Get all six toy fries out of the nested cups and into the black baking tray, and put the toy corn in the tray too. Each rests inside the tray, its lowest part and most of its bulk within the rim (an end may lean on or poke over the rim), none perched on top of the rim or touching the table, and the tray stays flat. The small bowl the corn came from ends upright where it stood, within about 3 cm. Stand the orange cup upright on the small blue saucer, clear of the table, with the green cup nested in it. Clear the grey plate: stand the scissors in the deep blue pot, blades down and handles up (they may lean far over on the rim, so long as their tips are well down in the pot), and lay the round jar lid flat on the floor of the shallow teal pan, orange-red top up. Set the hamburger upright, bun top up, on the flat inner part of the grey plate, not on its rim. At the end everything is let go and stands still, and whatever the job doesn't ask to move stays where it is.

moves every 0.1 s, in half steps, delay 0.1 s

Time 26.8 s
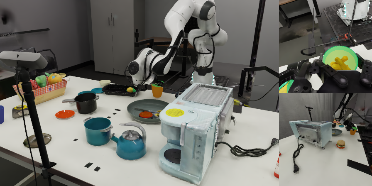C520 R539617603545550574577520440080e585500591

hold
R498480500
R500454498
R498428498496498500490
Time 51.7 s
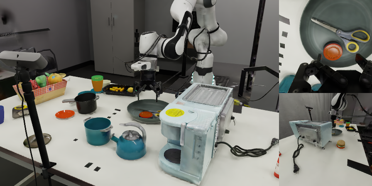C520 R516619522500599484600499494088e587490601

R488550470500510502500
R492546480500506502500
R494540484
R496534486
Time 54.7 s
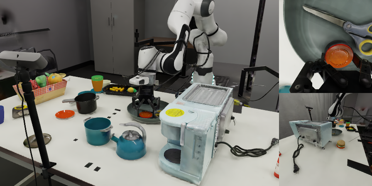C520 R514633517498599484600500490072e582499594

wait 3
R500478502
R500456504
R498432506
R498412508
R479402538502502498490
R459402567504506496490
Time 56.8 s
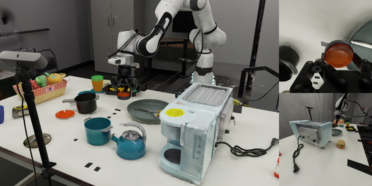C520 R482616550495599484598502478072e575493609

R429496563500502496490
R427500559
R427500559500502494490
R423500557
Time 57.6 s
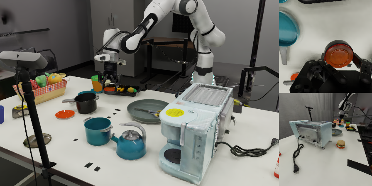C520 R461617569494599485596502471072e565499613

R454500529500498496490
R458498525
R464498523500498496490
R468496520
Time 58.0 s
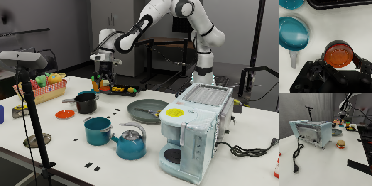C520 R454618574493599485595502469072e562502615

R474496516
R478496514498496494490
R482496514498496494490
R482496514498496496490
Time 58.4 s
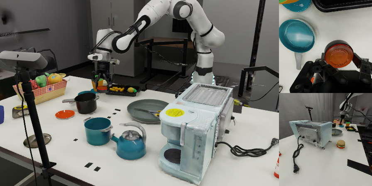C520 R451618576493599485595502468072e560504615

R482494514
R486494510500496496490
R492494506500496496490
R496494502500494494490
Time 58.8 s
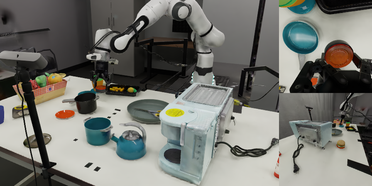C520 R449618577493599485594502467072e559505616

R498494502500494494490
R498494502500494496490
R498494504500496496490
R498494502
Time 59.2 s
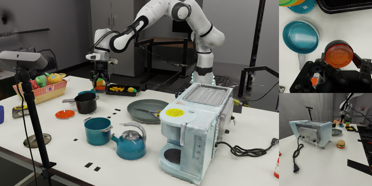C520 R449618577494599485595501468072e558505616

hold
hold
hold
hold
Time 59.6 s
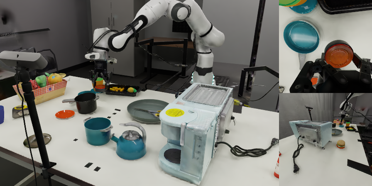C520 R449617578495599484595500469072e558506616

hold
hold
hold
hold
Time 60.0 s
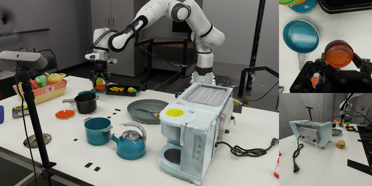C520 R449617577495599485595500469072e558506615

hold
R488500508
R476500516
R452502529
R431504539
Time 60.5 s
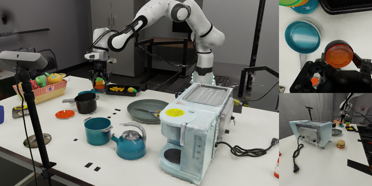C520 R447617579495599485595500469072e557508616

R415506549498502500490
R425508539
R423516537
R420524533498502500490
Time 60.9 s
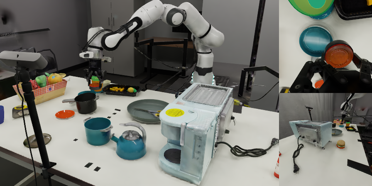C520 R436617587495599485595500468072e551516619

R416528535
R428526529
R446540519
R464546507
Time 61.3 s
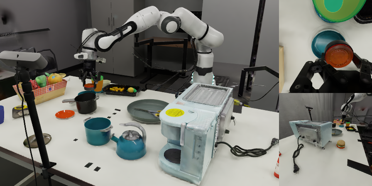C520 R428621592495599486594500467072e546525621

R476548500
R482544498
R484534500
R484526502
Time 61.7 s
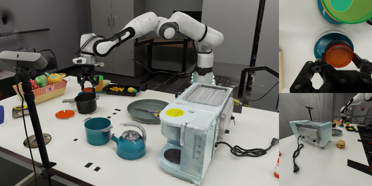C520 R427628591496599487595500468072e544532622

R484520502494504502490
R484518502494504502490
R484518502494504502490
R484520502496504502490
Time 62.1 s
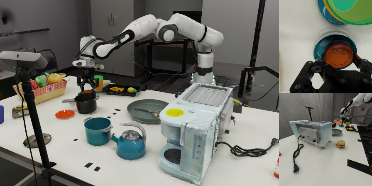C520 R426631592496599487595500468072e543536622

R486516502496504502490
R486510502494504502490
R488504502494504502490
R488500502494504502490
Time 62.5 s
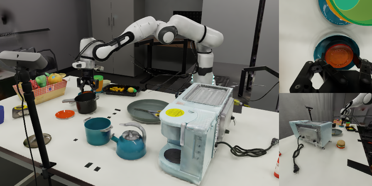C520 R426633592496599487595500468072e543538622

R488500502494504502490
R490500502496504502490
R490500504
R492502504
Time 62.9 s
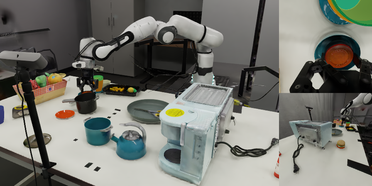C520 R425633592496599485594499467072e543538623

R494502502
R496502500
hold
hold
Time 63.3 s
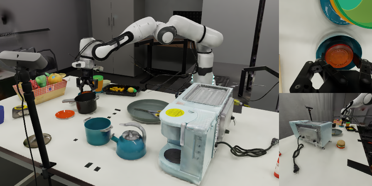C520 R424633592495599484594499466072e542539624

hold
hold
hold
hold
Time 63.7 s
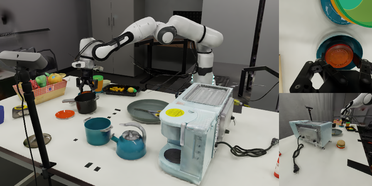C520 R424633592495599485594500466072e542539623

hold
R502500498500500500514
R502498500500500500507
R502498500500500500507
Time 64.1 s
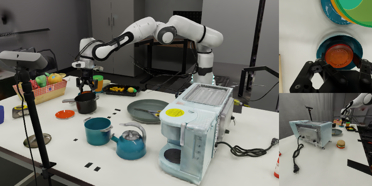C520 R424633592494599485594500466078e542539623

hold
R502478502
R502456502
R510432498500494500500
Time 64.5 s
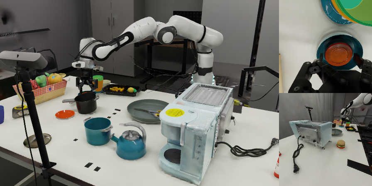C520 R424632592494599485594501466079e543538623

R520414494502488500500
R550422481504476498500
R580438471506466496500
R594456469508464496500
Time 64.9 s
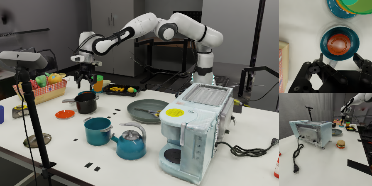C520 R424621588492599485596504473079e545531622

R604468465508462498500
R612474466506460498500
R614478468506460498500
R618478468506460498500
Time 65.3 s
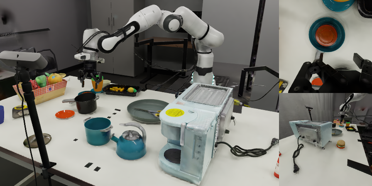C520 R434618580493599488599506491079e550519618

R618478470506460500500
R618478468504460500500
R620480468504460500500
R618480470504460500500
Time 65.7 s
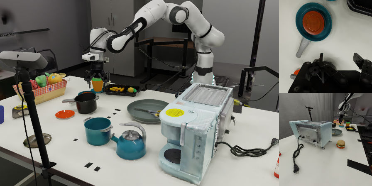C520 R449616572494599491599507511079e558507615

R618480470506460500500
R592484485504472500500
R590484485504472500500
R590484483504468500500
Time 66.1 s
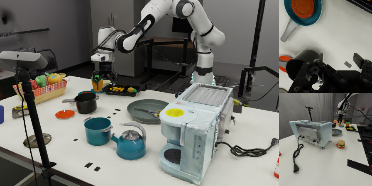C520 R459615566494600492597507524079e563501613

R598484475504464500500
R580486483502472500500
R584486481502472500500
R588486481504468500500
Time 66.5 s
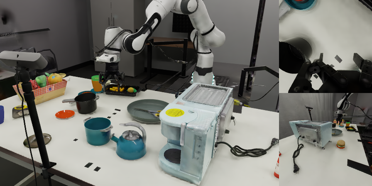C520 R469614560495600493593507537079e568496612

R596486475506464500500
R580486485504472500500
R582484481504472500500
R584486481504468500500
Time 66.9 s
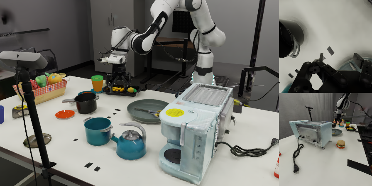C520 R480613553495600496586506551079e573492612

R592486475504464500500
R576488485502472500500
R578488483502472500500
R582488483504470500500
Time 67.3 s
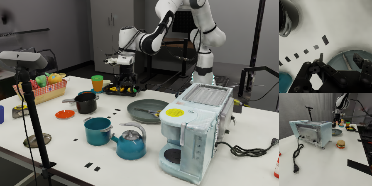C520 R490613547495600497578506563079e577490611

R590488477504466500500
R576488485504472500500
R578488483504470500500
R578488483504468498500
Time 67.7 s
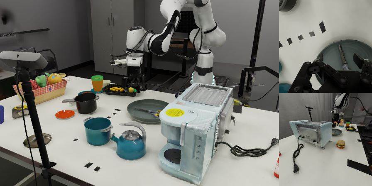C520 R500613542495600498569504572079e580488610

R584488477504466498500
R574490483504470498500
R570490489504474498500
R562490495504476498500
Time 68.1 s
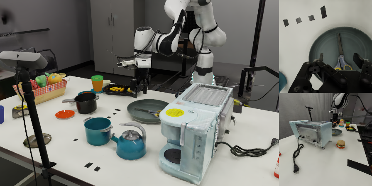C520 R510613535496600499559503581079e583487609

R554488499504478498500
R548488503504480498500
R542488507504482498500
R538488511504486498500
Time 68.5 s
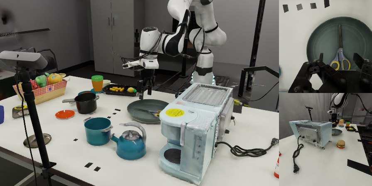C520 R516613531495600500551502586079e585486609

R534490512502488498500
R532490512502488498500
R532490512502488498500
R530490512504488498500
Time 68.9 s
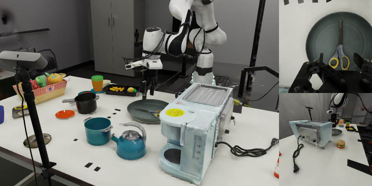C520 R518613530496600500548502587079e586486608

R528490514504490498500
R522490516502492498500
R518488520502494498500
R516488522502494498500
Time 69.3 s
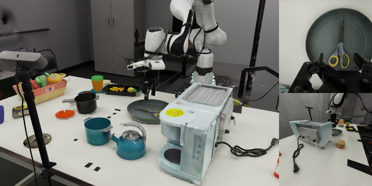C520 R520613529495600500546502589079e587485608

R514488522502494498500
R514490522502494498500
R512490520
R508492516
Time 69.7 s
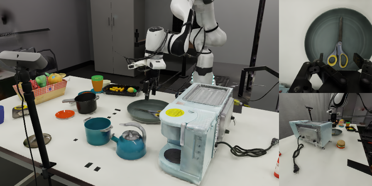C520 R521612531495600501544501590079e587484609

R504496510
R502498506
hold
hold
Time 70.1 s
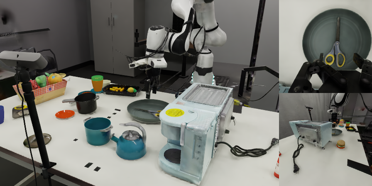C520 R522611532496600501544501590079e588483610

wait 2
R498502496
R498502496
R498502496
R498502496
R498502496
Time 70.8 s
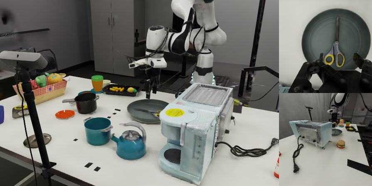C520 R522611532496600501544501590079e588483610

R498502496
R502530504500502500467
R506558512502502500467
R508580518502502500470
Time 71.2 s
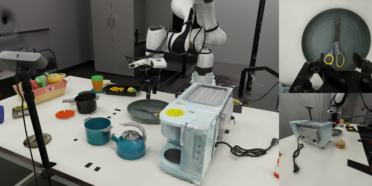C520 R523613533497600502544499590066e588484610

R504568514500502502480
R496566508498502504489
R492558502
R490554500496500506500
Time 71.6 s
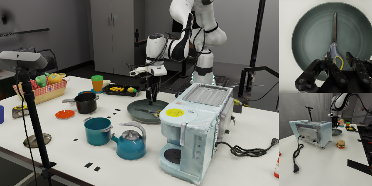C520 R524623535499600503544498590046e585487607

R490550500496500506500
R490544500498500506500
R490536500
R490532498498500506500
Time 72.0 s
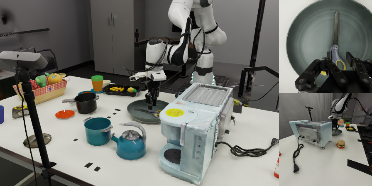C520 R524628535499600503545498590046e583489605

R488528496498500506500
R488528496498500506500
R488528496498500506500
R486524496498500508500
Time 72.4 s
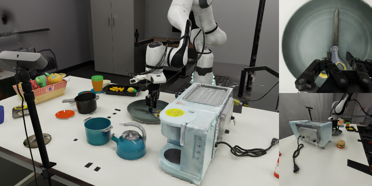C520 R524632536500600503545497589046e582491604

R486518494498500508500
R486514494498500508500
R486510494498500506500
R486508494498500506500
